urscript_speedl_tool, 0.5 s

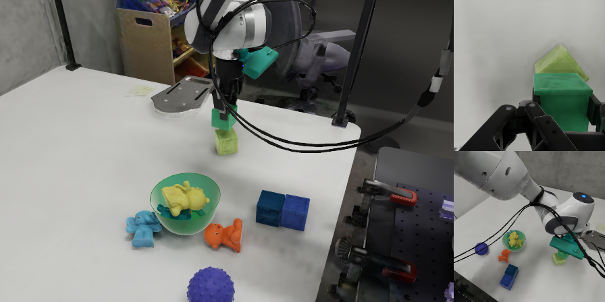R 4 524 897, -3 100 1, -45 0 -89, 49. Camera 640, 0 59 81, 100 0 0

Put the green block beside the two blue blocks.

speedl(in_tool([0.002, 0.001, -0.002, 0.01, 0.00, 0.00]), a=5)
rq_move(229)
